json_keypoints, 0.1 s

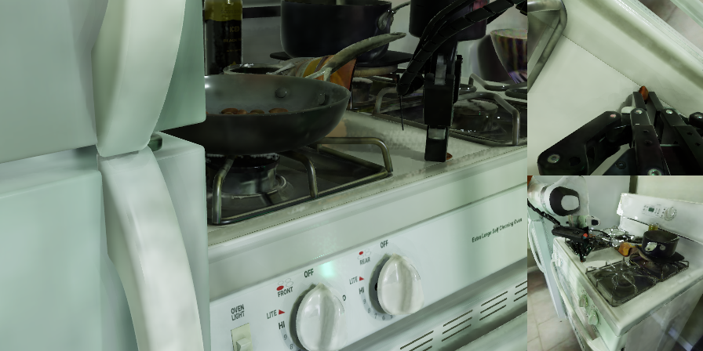R 452 158 14, 1 1 -100, -50 87 0, 9. Camera 59 774 209, 69 -65 -30, -68 -73 0
{"arm": {"points": [450.3, 157.2, 133.9, 459.0, 145.5, 13.9, 444.4, 170.8, 13.9]}}

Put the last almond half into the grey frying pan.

{"arm": {"points": [443.4, 153.2, 132.9, 449.9, 145.4, 12.9, 439.8, 162.9, 12.9]}}
